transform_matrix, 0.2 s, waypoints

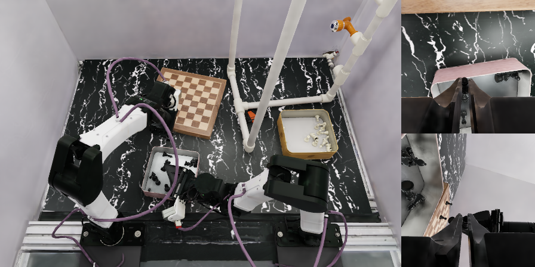R 179 132 117, 38 89 -25, -6 29 95, 8. L 313 140 108, 38 -19 -90, -29 -95 8, 7. Camera -188 22 969, 51 1 -86, 1 -100 -1
right matrix: -0.923 -0.063 0.379 0.179 0.346 0.295 0.891 0.132 -0.168 0.954 -0.250 0.117; gripper: 0.008
left matrix: 0.879 -0.286 0.383 0.313 -0.227 -0.955 -0.193 0.140 0.420 0.082 -0.904 0.108; gripper: 0.007

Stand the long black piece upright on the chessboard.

right gripper: 0.000
left matrix: 0.693 -0.399 0.601 0.359 -0.230 -0.912 -0.340 0.133 0.683 0.098 -0.723 0.127; gripper: 0.000
